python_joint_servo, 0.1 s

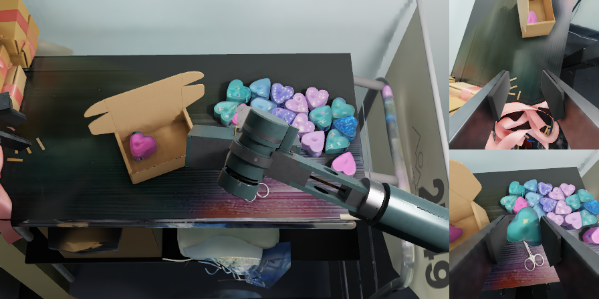R joints -46 95 25 -87 2 98 71, 485 -34 97, 61 -7 -79, -11 -99 0, 35. L joints -110 -67 112 -111 -52 97 38, 482 314 122, 10 -46 -88, -97 -24 1, 38. Camera 62 3 947, 42 0 -91, -1 -100 0
right.servo_j([-0.796, 1.657, 0.432, -1.521, 0.044, 1.714, 1.235])
right.gripper.move(0.035)
left.servo_j([-1.923, -1.166, 1.955, -1.936, -0.914, 1.699, 0.669])
left.gripper.move(0.038)

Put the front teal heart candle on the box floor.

right.servo_j([-0.757, 1.704, 0.416, -1.423, 0.107, 1.548, 1.069])
right.gripper.move(0.031)
